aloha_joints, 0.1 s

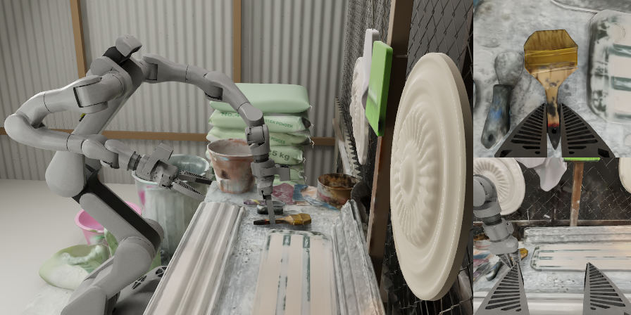R joints -128 3 8 -164 6 -17 5, 343 -258 217, 94 -1 -35, -1 -100 -1, 118. L joints -33 1 111 -55 -164 24 57, 566 -78 26, 18 -6 -98, 7 -99 7, 23. Camera 608 -1699 865, -10 93 -34, 99 11 0
[-0.570, 0.013, 1.938, -0.961, -2.857, 0.421, 0.989, 0.19, -2.234, 0.060, 0.134, -2.862, 0.099, -0.289, 0.085, 0.99]

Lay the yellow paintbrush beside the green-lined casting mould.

[-0.561, 0.010, 1.938, -0.951, -2.862, 0.420, 0.991, 0.37, -2.234, 0.060, 0.134, -2.862, 0.099, -0.289, 0.085, 0.99]
